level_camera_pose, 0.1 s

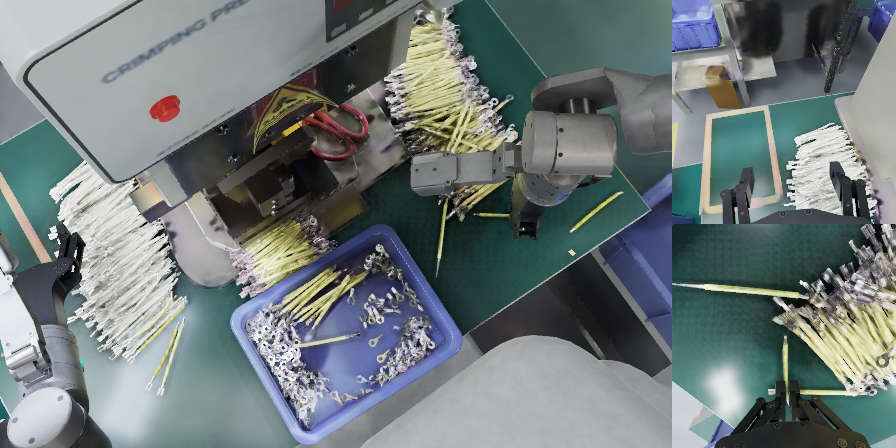R 216 1058 259, 0 100 -2, 3 2 100, 3. L -319 923 187, -35 55 76, 90 -2 43, 72. Camera 1070, 0 97 23, 100 0 0
R554764315500600498503502600003 L420731297465555576590498543072

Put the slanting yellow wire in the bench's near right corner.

R554763315500600499503501600000
